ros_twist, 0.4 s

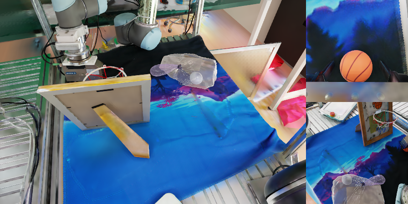R 339 -234 32, 17 -4 -99, -27 -96 -1, 93. Camera 1030 -135 660, -64 17 -75, 28 96 -2

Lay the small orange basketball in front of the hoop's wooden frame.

twist: {linear: {x: -0.001, y: 0.002, z: -0.002}, angular: {x: 0.00, y: 0.01, z: 0.00}}
gripper: {position: 0.022}
